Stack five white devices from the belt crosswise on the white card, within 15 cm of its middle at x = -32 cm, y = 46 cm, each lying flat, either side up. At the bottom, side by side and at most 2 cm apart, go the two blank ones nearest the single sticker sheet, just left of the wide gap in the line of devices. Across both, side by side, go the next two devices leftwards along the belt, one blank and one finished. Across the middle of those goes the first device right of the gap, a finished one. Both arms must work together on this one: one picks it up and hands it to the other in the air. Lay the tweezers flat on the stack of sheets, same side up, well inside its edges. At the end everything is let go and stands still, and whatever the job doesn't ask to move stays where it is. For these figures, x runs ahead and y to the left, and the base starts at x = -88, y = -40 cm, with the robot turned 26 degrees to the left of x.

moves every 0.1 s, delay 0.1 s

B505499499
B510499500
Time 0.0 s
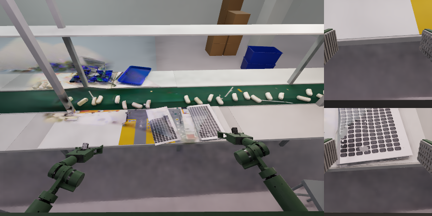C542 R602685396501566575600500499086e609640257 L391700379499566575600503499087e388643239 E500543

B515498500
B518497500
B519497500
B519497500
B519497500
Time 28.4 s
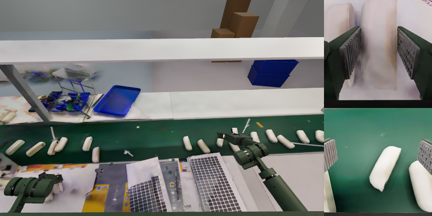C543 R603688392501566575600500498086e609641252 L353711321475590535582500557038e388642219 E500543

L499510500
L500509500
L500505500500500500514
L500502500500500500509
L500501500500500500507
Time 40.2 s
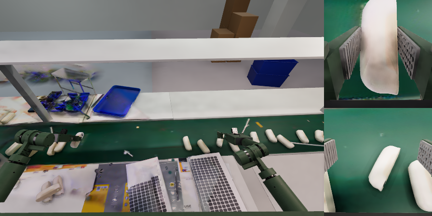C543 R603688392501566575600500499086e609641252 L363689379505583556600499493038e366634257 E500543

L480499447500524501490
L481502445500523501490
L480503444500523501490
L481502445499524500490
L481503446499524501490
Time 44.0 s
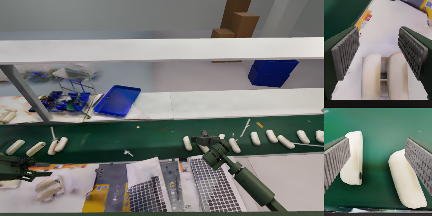C543 R556697388492575565599500513063e595638263 L357680328546583533558500418046e337617228 E500543

R471525497
R487523499
R496513499
R499503499
hold
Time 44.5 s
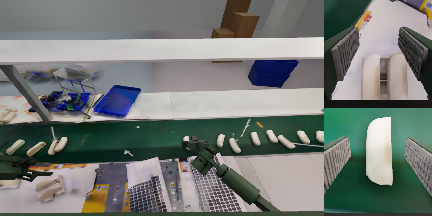C543 R545707387490576564599500515063e589636265 L357680328546583533558500418046e337617228 E500543

hold
R501507498
R501515496499501500500
R501518497
R500517499
R500516500500500500489
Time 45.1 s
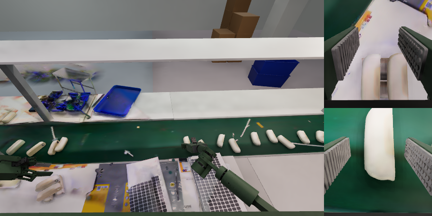C543 R545713386491577563599500515063e588636265 L357680328546583533558500418046e337617228 E500543

R500514500500500500489
R500508500500500499465
R500502500500500499474
R500500500500500500484
R500501500500500501486
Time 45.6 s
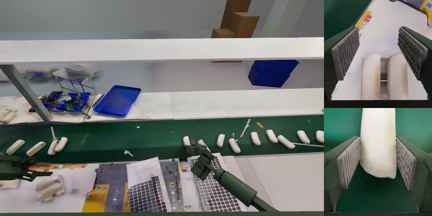C543 R545717386491577563599499515038e587636265 L357680328546583533558500418046e337617228 E500543

R500501500500500500487
R500500500500500499486
hold
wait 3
R500488500 L512499503498495500500
R500475500 L524498506497490500500
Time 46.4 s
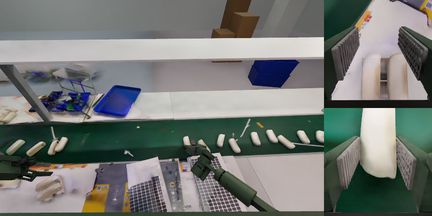C543 R545716386491577563599499515038e587636265 L358680329545583533559500419046e338617228 E500543

R496460498 L535498507495487501500
R493449495 L544496509494484501500
R475456487501497501490 L546495510495483501500
R460467478500494501490 L546496510494484501500
R452479472500491500490 L546496510494484501506
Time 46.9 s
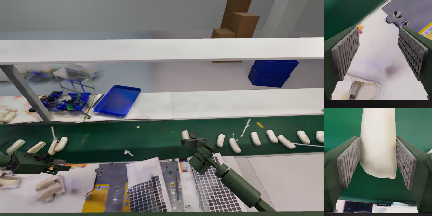C543 R538695382489577563598500517038e586637263 L379679333533587536580493441046e343623232 E500543

R448488470500488500490 L546495511495483501506
R449494469500488500490 L547494512495483500506
R449496470500490501490 L547494512494483501500
R447497469500490501490 L548494512494483501500
R447497468500490500490e489498496 L548493512495484500500
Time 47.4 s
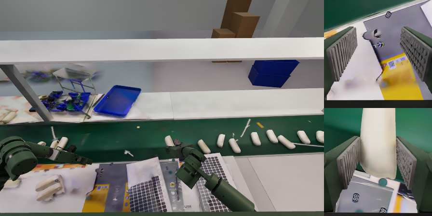C543 R510689366476577560593500537038e578637257 L403677338519592533596490473051e358632252 E500543

R447497468500490500490e489497499 L548493512495483501506
R449497470500490500490 L546494512494483501506
R450498470500491500490 L548494512494483500506
R453497472501491500490 L548495511494483501500
R464498479500493500490e492495505 L548495510494483501500
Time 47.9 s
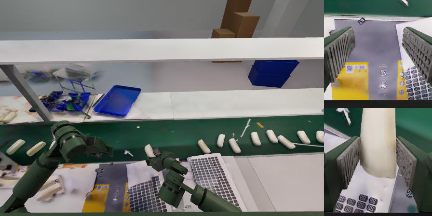C543 R483687349466576555585500553038e571634255 L428674344507596526599491508055e387634273 E500543

R476499486500495500490e497496509 L547495510494483501500
R490499495 L546495510494483501505
L548494510494483501505
L548494509494484500506
L545494509494484500500
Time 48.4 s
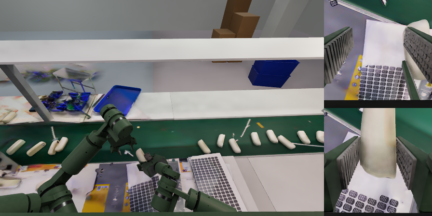C543 R474687344462576553581500558038e569633257 L454672349497599515591496541059e416623286 E500543

Re504500507 L535496507495487501500
Re505500508 L526497506497491501500
L512498503499495500500
L503498501e498497505
Le495499504
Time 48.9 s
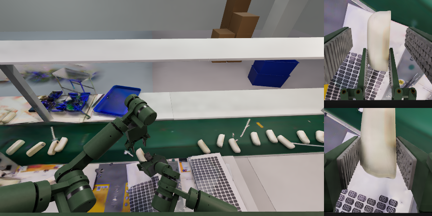C543 R474687344462576553581500558038e569633258 L468670352495600508582499557061e430611291 E500543

hold
hold
hold
hold
L499510500
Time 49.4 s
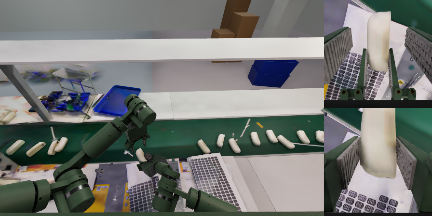C543 R474687344462576553581500558038e570633259 L468670352495600508582500557061e429611292 E500543

L499519500499500501500
L499523499
L499523500
L499521499e491506500
L499519499e490505501
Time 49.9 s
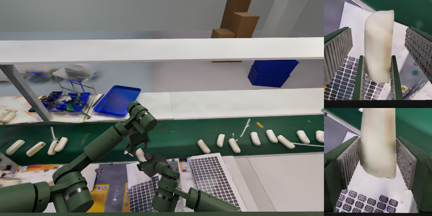C543 R474687344462576553581500558038e570633259 L468680352494600508582500557061e428613291 E500543

L498517500500500500493
L499514500500500500493
L500508500500500500464
L500503499500500500470
L500501499500500500481
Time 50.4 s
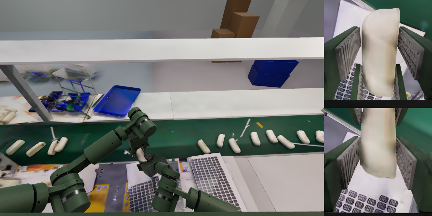C543 R474687344462576553581500558038e570633259 L468686352494600508582500557040e425615291 E500543

L500501500500500500487
L499501500500500500487
L499501500500500500487
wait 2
R500500500500500500525
R500500500500500500525
R504492494500500500521 L492499509
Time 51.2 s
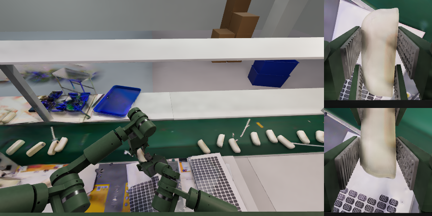C543 R474687344462576553581500558048e570633258 L467687352495600508582500557037e424615291 E500543

R508484488500500500505 L484496518
R518478485 L466496510
R529475482 L451497500
R537486489 L446500490
R541496496e536510499 L445499484
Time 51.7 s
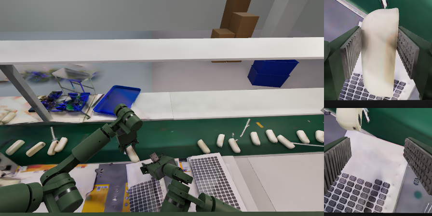C543 R484677337462576553581500558061e576636254 L450685355494600508582500557037e414619291 E500543

R533501499e532506505 L446501482
R522501501 L446500484
R510501500 L446500483
R503502500 L445500482
R501501500e506499508 L445500482
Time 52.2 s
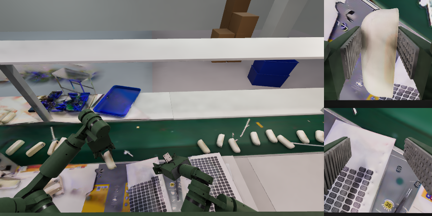C543 R497676337462576553582500558061e588639254 L420684346495600508582500557037e394630281 E500543

Re506498510 L445500483
L446500483
L444500482
L444500482
L445500482
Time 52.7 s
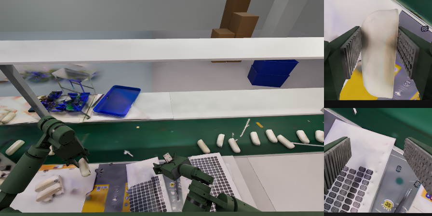C543 R497676337462576553581500558061e589639256 L390684336495600508582500557037e375633269 E500543

L445499482
L446499482
Re503499507 L445501482
Re504499507 L444503482e479496475
L449511483e484498475
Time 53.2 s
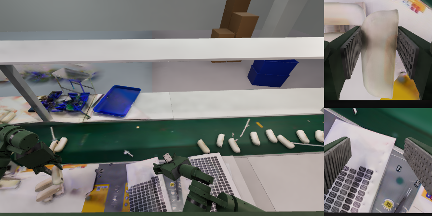C543 R497676337462576553581500558061e590639257 L360684326495600508582500557037e359632255 E500543

L456518485
L473521490
L491521495
L498512498
L500503499
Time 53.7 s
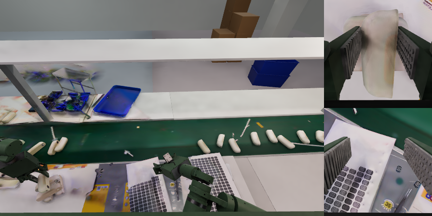C543 R497676337462576553581500558061e590639258 L344692321494600508582500557037e354631246 E500543

hold
hold
L500507500
L500514501
L501513500
L501510499
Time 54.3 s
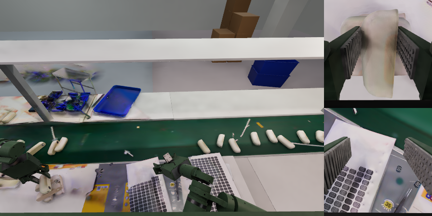C543 R497676337462576553581500558061e590639258 L344696321494600508582500557037e355632245 E500543

L500506499500500500517
L500502499500500500517
L500501500500500500515
L500500500500500500505
hold
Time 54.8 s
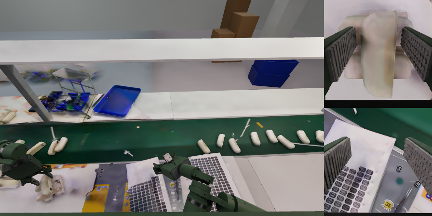C543 R497676337462576553581500558061e590638258 L344698321494600508582500557052e355632244 E500543

hold
R506506496496504498500 L500488500
R512512493492508497500 L500476500
R519518490488512496495 L500464502501500500507
R526523487484516494495 L500455502501500500507
R525523487482517494493 L499465502500500500510
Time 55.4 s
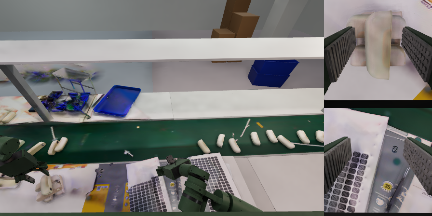C543 R505683333475586545589503545058e585637258 L345686321495600508582500557055e354630247 E500543

R524523487482518494500 L499476502500500500507
R521521489482518494494 L500488501501500500505
R516520491482517494500 L500497501
R517525491488512496500
R518530491494507498500
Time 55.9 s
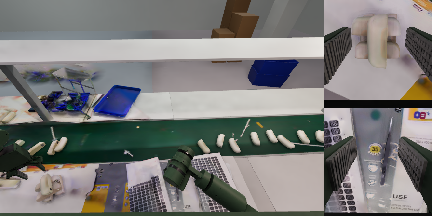C543 R517696326497598518599501512049e573633263 L344677321495600508582500557062e352628251 E500543

R514529492497503498500
R506522497
R503512499
R501503499
hold
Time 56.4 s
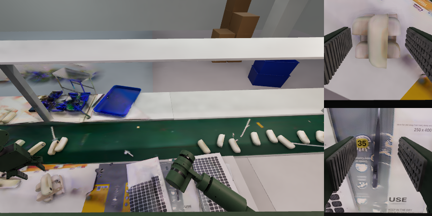C543 R521706324499599514600499508049e575634261 L344677321495600508582500557062e352628251 E500543

hold
R500510498499504501483
R500519497499508501483
R501521497500505500485
R501519498
R501514499
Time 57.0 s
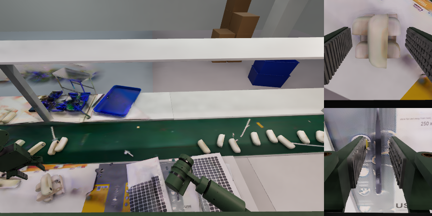C543 R521713323499599514600501501027e575635259 L345677321495600508582500557062e352628251 E500543

R500510499
R500506499500500500472
R501502500500500500472
R500501500500500500484
R500500500500500500494
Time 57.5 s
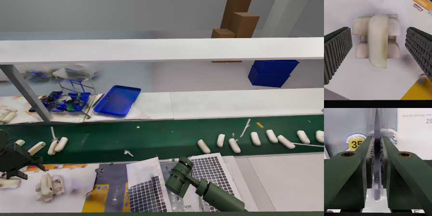C543 R521717323499599514600500501007e575635259 L345677321495600508582500557062e352628251 E500543

R500500500500500500494
R500501500500500500494
R500487500
R500473500
R518469502
R536468503
R550482504500502500494
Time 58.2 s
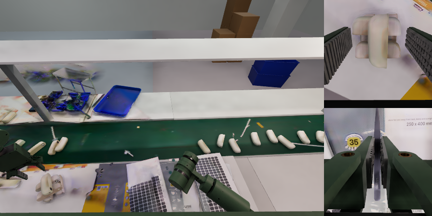C543 R527706323500599514600500501007e578636259 L345677321495600508582500557062e352628251 E500543

R558495505
R561501504500502499494
R562501504
R557504503
R555508503500502500494
